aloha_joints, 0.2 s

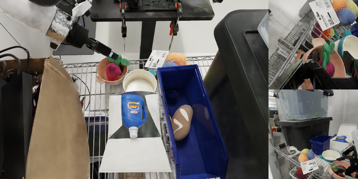R joints -27 55 -3 -83 48 104 -11, 611 -143 91, 4 77 -64, 68 45 58, 50. Camera 994 -61 571, -45 0 -89, -1 100 1
[-0.463, 0.955, -0.055, -1.451, 0.829, 1.822, -0.191, 0.57]

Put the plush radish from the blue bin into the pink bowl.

[-0.467, 0.954, -0.065, -1.436, 0.821, 1.805, -0.185, 0.57]
